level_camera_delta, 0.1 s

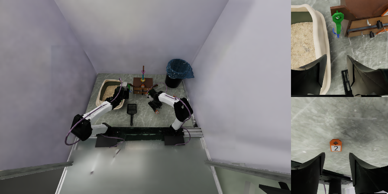R 154 908 391, -2 100 6, 78 -2 62, 58. L -157 784 496, 18 50 85, 98 -1 -20, 45. Camera 957, 4 86 50, 100 -4 0

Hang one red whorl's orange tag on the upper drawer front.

R505499487493502497499 L500500500500500500500
